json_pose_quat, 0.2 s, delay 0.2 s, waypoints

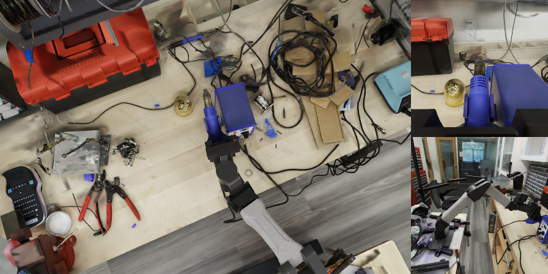R 664 80 106, 96 -16 -21, -16 -99 2, 32. Camera 443 207 1161, 21 -9 -97, -40 -92 0
{"arm": {"position": [0.664, 0.080, 0.106], "rotation": [0.056, 0.776, -0.056, 0.626], "gripper": 0.032}}

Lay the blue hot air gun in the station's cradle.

{"arm": {"rotation": [0.055, 0.778, -0.057, 0.623], "gripper": 0.041}}
